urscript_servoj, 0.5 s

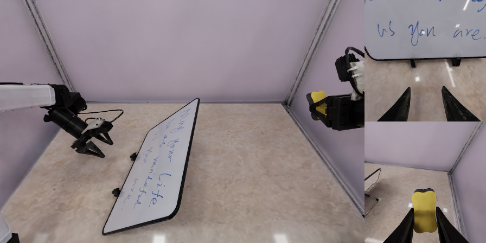R joints 19 50 64 -45 9 3, 276 -333 318, 85 13 -50, 16 -99 2, 37. L joints -3 115 86 -69 42 101, 342 270 97, -14 -66 -74, -98 19 2, 56. Camera -86 2 583, 76 0 -65, 0 -100 -1
servoj([0.3270, 0.8671, 1.1251, -0.7816, 0.1550, 0.0597]) # right
rq_move(155) # right
servoj([-0.0480, 2.0001, 1.5064, -1.2125, 0.7369, 1.7581]) # left
rq_move(103) # left

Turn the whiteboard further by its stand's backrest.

servoj([0.3255, 0.8509, 1.1368, -0.7457, 0.1244, 0.0519]) # right
rq_move(255) # right
servoj([-0.0474, 2.0004, 1.5083, -1.2159, 0.7369, 1.7614]) # left
rq_move(102) # left
